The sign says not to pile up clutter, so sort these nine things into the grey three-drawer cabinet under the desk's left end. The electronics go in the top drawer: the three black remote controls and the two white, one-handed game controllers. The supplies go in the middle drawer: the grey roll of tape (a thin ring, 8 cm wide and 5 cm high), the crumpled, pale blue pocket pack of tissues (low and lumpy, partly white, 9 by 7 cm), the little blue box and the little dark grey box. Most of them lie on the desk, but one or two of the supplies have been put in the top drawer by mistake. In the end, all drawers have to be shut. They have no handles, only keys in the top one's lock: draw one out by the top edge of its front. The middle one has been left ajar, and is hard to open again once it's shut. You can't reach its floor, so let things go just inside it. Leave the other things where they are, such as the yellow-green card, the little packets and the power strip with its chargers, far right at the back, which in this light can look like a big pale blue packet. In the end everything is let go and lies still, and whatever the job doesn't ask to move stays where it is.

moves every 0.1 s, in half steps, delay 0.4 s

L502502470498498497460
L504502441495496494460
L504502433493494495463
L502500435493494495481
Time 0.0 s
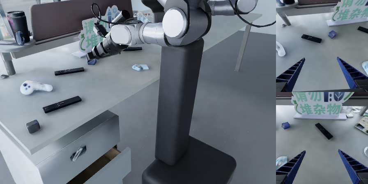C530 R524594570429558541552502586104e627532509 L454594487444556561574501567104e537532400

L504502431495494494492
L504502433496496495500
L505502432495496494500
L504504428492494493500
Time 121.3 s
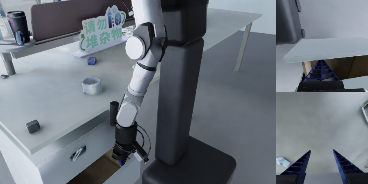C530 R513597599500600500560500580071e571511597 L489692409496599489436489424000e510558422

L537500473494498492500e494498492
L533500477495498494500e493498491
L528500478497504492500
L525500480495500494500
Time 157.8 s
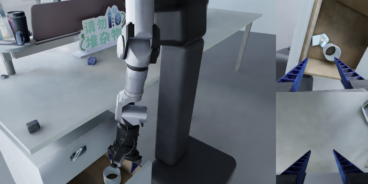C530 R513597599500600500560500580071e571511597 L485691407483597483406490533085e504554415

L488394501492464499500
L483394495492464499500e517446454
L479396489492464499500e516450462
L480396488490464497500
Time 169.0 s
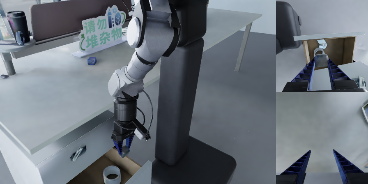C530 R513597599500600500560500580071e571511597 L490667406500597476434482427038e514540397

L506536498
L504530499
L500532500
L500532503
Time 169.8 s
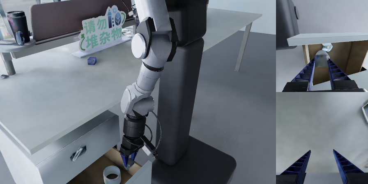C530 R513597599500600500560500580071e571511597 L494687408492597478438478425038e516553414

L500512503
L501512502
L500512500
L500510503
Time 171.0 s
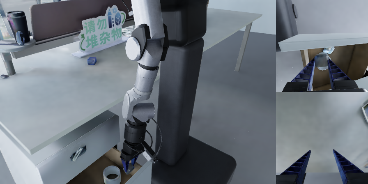C530 R513597599500600500560500580071e571511597 L494694408491597478438477425038e511559425

L500500500500500500505
hold
hold
hold
L499452498
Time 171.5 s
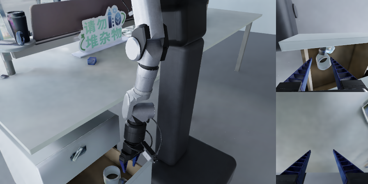C530 R513597599500600500560500580071e571511597 L494694408491597478438477425060e511559425

L498404497
L495370494e568406360
L490360503e554400381
L478362497e533406403
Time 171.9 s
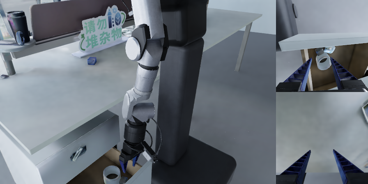C530 R513597599500600500560500580071e571511597 L494693408491597478438477425060e512557422

L469378489
L464386483
L465386482
L465388482e505420455
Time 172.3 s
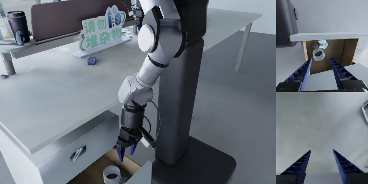C530 R513597599500600500560500580071e571511597 L492670406492597477438477425060e521542401

L464388480e506420462
L460388485
L455388492
L450398514
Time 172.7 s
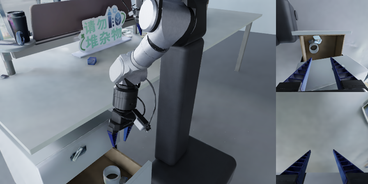C530 R513597599500600500560500580071e571511597 L484644402492597478438478425060e522523387

L447410529e476466486
L449436548502508503500e475494494
L454458554504512502500
L461470551506512501500
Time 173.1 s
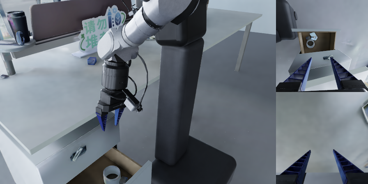C530 R513597599500600500560500580071e571511597 L477625400492597478439478424060e519511381

L460478552504514502500
L462486558503516500500e464534506
L466488560506516501500e465536507
L466490560506514501500
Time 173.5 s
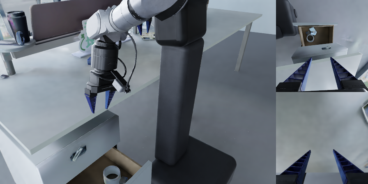C530 R513597599500600500560500580071e571511597 L467612410490598481434479428060e512509379

L464490561504516499500
L464490561506516501500
L466490560506516501500
L468492563504516499500
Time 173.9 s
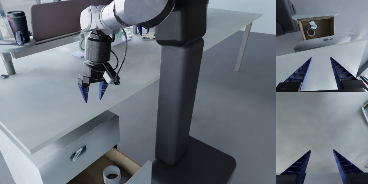C530 R513597599500600500560500580071e571511597 L460610421488598484428480434060e504514380

L467492559504516499500e457536523
L470492559504516499500e460536527
L469492565506514501500
L471494561506514501500
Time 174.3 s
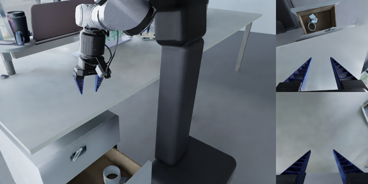C530 R513597599500600500560500580071e571511597 L454608432487598488422483440060e495519383

L474494561504514499500
L474494564503516498500
L475492563503516500500
L477494561503514500500
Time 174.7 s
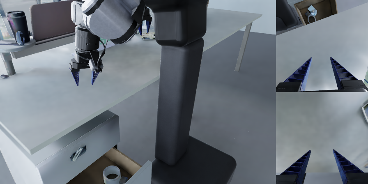C530 R513597599500600500560500580071e571511597 L448606445486599493416485448060e486526388

L479494567504516499500
L482494565504514499500
L485496565503514498500
L486498570505516496500
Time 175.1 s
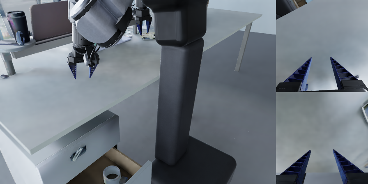C530 R513597599500600500560500580071e571511597 L443605457486599497411486457060e476531395

L485496565506514498500e457502542
L489496564504514499500e458500543
L489496567502516499500
L494498566503514498500
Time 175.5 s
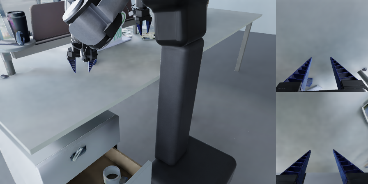C530 R513597599500600500560500580071e571511597 L440604470487599501407489466060e468535404

L494498566503514498500
L496500569503516498500
L496498567503514498500e471496548
L499500564503514498500e471494548
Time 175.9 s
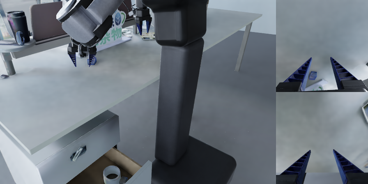C530 R513597599500600500560500580071e571511597 L437603486489599506403491477060e460537416

L498500568504514499500
L501500566505514496500
L501498566505514496500
L499500570503514498500
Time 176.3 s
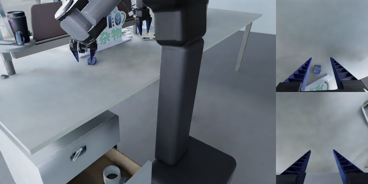C530 R513597599500600500560500580071e571511597 L437603498492599509401493486060e456538425

L501500566503514498500
L499500567502514496500
L499500567502514496500
L500498561503512498500
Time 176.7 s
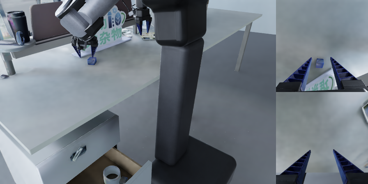C530 R513597599500600500560500580071e571511597 L437603511495599513400495496060e453538436

L499500534502506499500
L499500528502506499500
L502502532502508499500
L500500533502506499500
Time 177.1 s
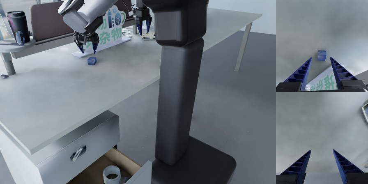C530 R513597599500600500560500580071e571511597 L437602527499599516400498507060e451538449

L501500524500504497500
L500500520500504497500
L500502516
L500502513500504500500
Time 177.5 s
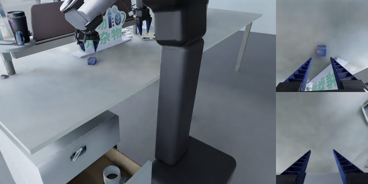C530 R513597599500600500560500580071e571511597 L437602532500599517401498510060e451537454

L501500512
L500500513
L500500513502502499500
L500500510
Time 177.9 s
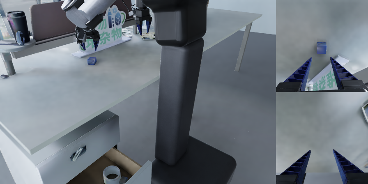C530 R513597599500600500560500580071e571511597 L437603536502599517401499513060e451536458

L501500504
hold
hold
hold
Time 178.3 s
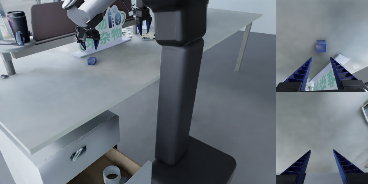C530 R513597599500600500560500580071e571511597 L437602538502598517401500514060e451536460

L500528500500502500512
L498552501500504500512
L501558494497502500507
L499534496
L500526497
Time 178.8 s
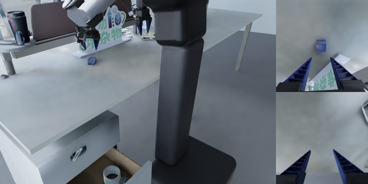C530 R513597599500600500560500580071e571511597 L437603539502598518401500515063e451536461

L499528498
L500530497
L499526496
L500520497
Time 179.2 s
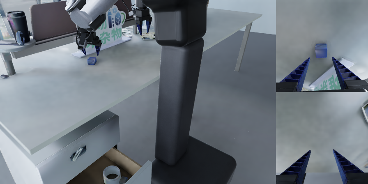C530 R513597599500600500560500580071e571511597 L436612539503598517401500516072e453538462

L500516497500502500500
L500514497
L500514497
L500514497
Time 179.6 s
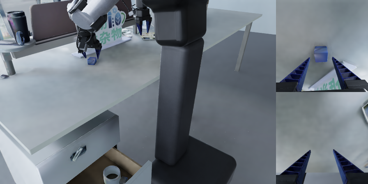C530 R513597599500600500560500580071e571511597 L436616539503598517401500516072e454539463

L499514498
L500510497
L500504497
hold
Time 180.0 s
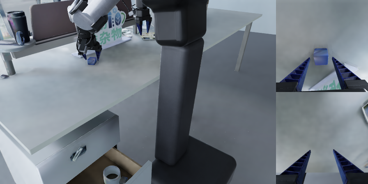C530 R513597599500600500560500580071e571511597 L436619539503598518401500517072e455540463

hold
L499502498498500501460
L499502498498500501460
L502502499500500500460
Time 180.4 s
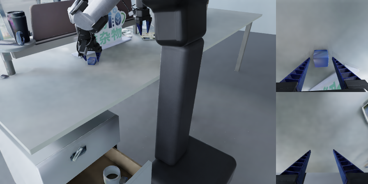C530 R513597599500600500560500580071e571511597 L436620539503598518401500517072e456540463

L500500500500500500460
L500500500500500500460
L500500500500500500460
hold
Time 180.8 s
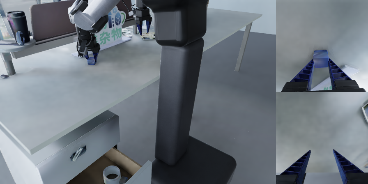C530 R513597599500600500560500580071e571511597 L436620539503598517402500517040e456540463

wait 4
L501452494
L501406489
L506408465
L517434438
L521472423
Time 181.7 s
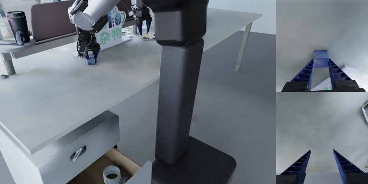C530 R513597599500600500560500580071e571511597 L437619538503599517401500517040e455540462

L521490430
L519498440
L517498438
L519498434
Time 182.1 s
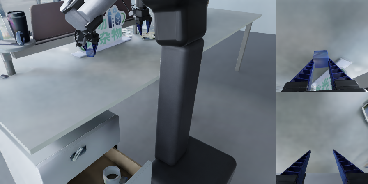C530 R513597599500600500560500580071e571511597 L439603527502598517401499517040e451538449

L517500438
L519500440
L516498434
L516500436
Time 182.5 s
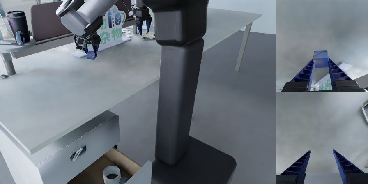C530 R513597599500600500560500580071e571511597 L443603514502599517401499517040e452538436

L516500439
L519500434
L519500437
L517500438e531484442
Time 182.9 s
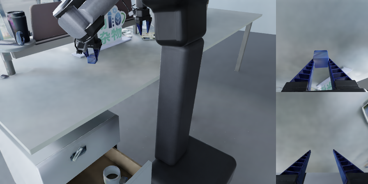C530 R513597599500600500560500580071e571511597 L446603501502599517401500517040e455536422

L518502432e536480439
L516502436
L517502438
L519502434
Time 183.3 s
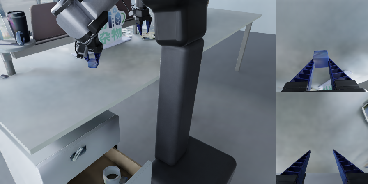C530 R513597599500600500560500580071e571511597 L450603489503598517402500517040e460531410

L518504435
L518504435497502500490
L518504432
L519504437496502501490
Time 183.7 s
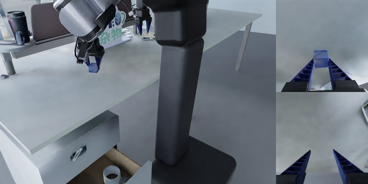C530 R513597599500600500560500580071e571511597 L453604475502598517401499517040e466525398

L518504435494502502490
L516504434495502504490
L516506436494502502490e543468471
L518506435494502502490e546470474
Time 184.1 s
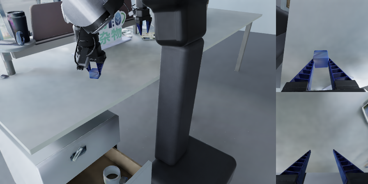C530 R513597599500600500560500580071e571511597 L456605464503599516402500518040e473518390

L516506434496502501490
L519506437496502501490
L516508436494500502490
L517508431494502502490
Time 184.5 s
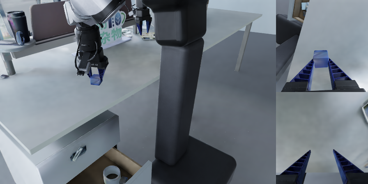C530 R513597599500600500560500580071e571511597 L459606451501599512402498520040e480510384

L516508436
L516508434494500502490
L518510430492502503490
L518510435494502502490
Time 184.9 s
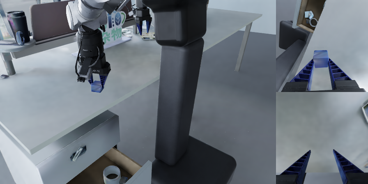C530 R513597599500600500560500580071e571511597 L463607438500600509402498522040e488503380

L516510436496500501490e540480496
L518512432494500502490e543482497
L516512436494500502490
L518522442494502502490
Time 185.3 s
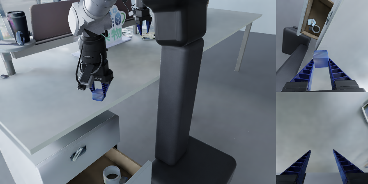C530 R513597599500600500560500580071e571511597 L466610424498600505403497524040e497496377

L523534441495502504490
L525534447
L522544460496500501490
L519560472494502502490
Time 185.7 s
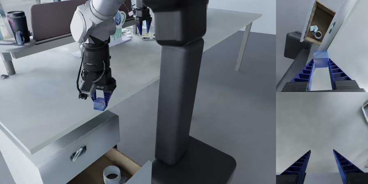C530 R513597599500600500560500580071e571511597 L469612411496600502403496525040e503493377

L520558484
L516558498496502501490
L512566506494502502490e532576515
L513562513497500502490e530572519
